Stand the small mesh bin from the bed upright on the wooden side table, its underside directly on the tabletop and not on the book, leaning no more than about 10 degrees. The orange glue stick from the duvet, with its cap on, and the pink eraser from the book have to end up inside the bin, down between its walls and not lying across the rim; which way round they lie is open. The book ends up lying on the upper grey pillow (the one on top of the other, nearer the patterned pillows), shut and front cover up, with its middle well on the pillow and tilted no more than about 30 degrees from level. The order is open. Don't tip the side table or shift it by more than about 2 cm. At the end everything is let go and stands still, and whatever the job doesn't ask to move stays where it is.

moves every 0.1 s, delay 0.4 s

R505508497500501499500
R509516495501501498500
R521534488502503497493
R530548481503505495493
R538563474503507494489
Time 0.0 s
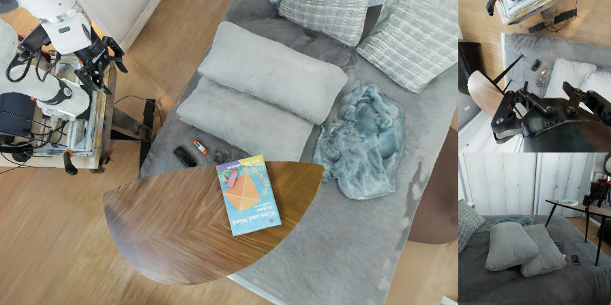C582 R414639321505596474531524592088e295549347

R543572470503508494494
R546577469503508494490
R548579469504508494494
R550579469504508494490
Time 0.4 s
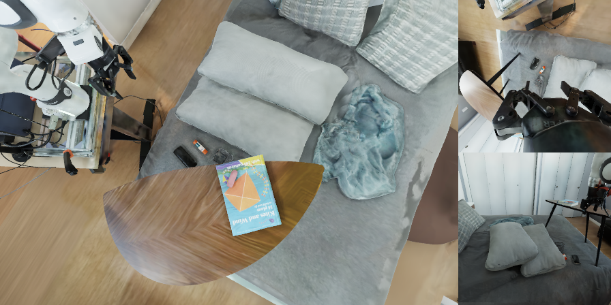C582 R421649318509597476535519592080e304547345

R552578469504508493494
R555577468504508493490
R556577468504508493494
R557577467504507493490
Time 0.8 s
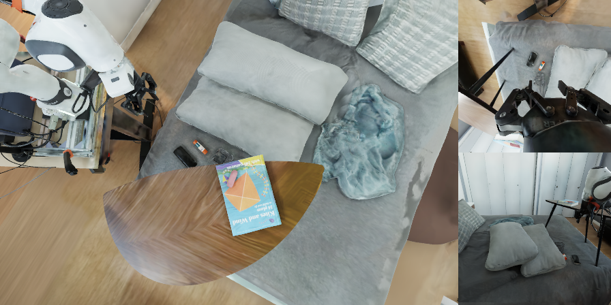C582 R431669312513597479541514590069e323546340

R558578465504507493495
R558577462503507493493
R558577460503506493500
R558576458502505493494
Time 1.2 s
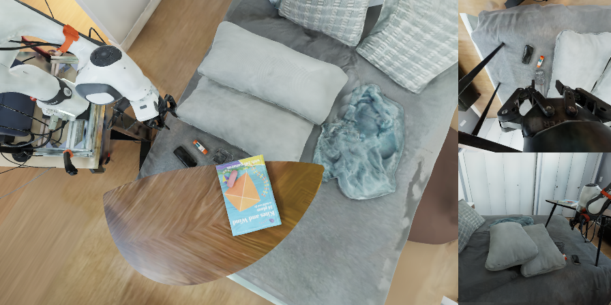C582 R445693303519597482549507587056e350554328

R559574457502505494500
R558573454502505494500
R559571450502505493500
R556566450502505493500
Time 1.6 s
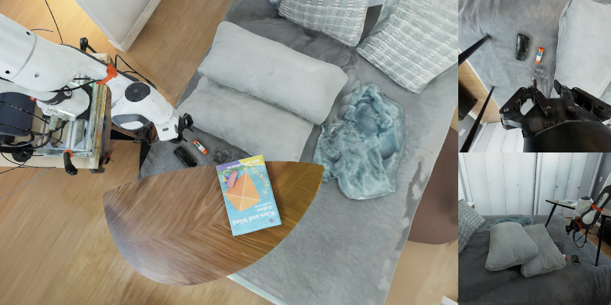C582 R457712294523596485554501584049e369567319

R554561453502504494500
R546548462502502495500
R538536470502501496500
R526522480
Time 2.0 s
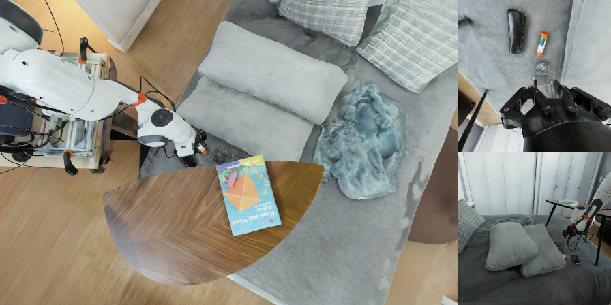C582 R471735281526595485559497581046e383589309

R518510488
R512503493
R508500497
R505499497
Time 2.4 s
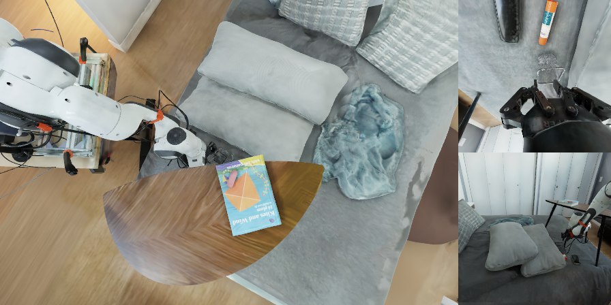C582 R481748272530594486560493580046e387605302

R503500497
R502500497
R501501498
hold
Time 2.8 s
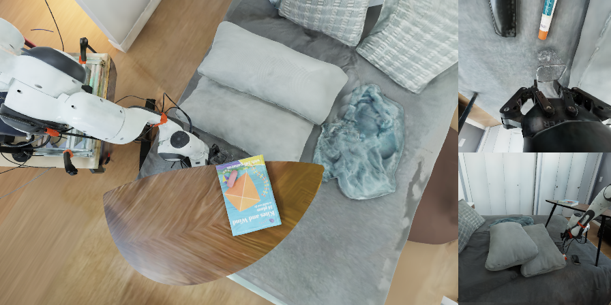C582 R483749271530594486560492579046e388609301

hold
hold
hold
hold
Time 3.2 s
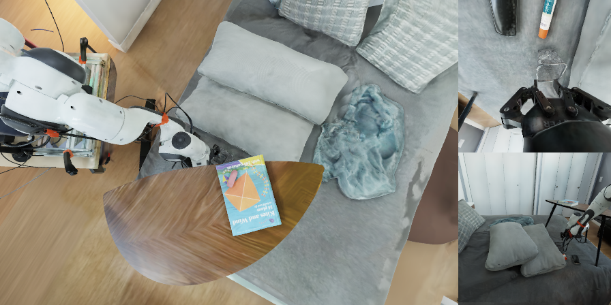C582 R484748270530594486560493580046e388609300

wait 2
R500505497
R500512495500499499500
R501527490500499499492
R502540485500499498492
R507548485500499498493
R513551487
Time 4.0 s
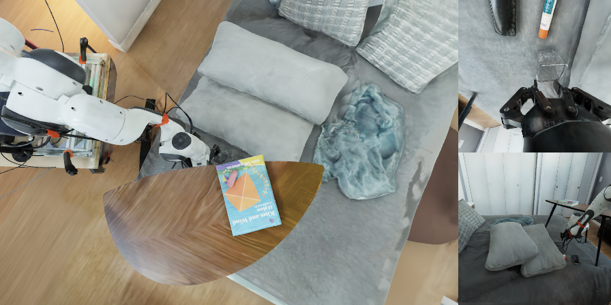C582 R484749270530595487560493580046e388611300

R516543491500499497500
R517534493
R514520495
R511510496
